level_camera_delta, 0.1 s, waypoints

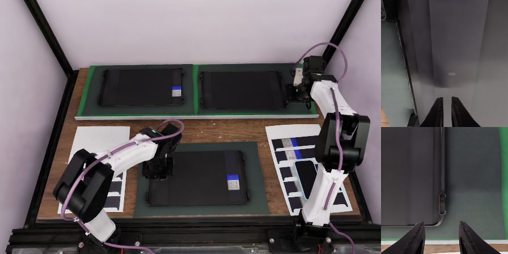R 387 849 678, 0 87 49, 100 0 -1, 31. L -118 913 371, -3 100 -4, 100 3 2, 7. Camera 953, -1 84 54, 100 1 0

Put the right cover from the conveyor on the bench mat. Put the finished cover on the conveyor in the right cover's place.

R500500501501501500501 L500443487510499505502
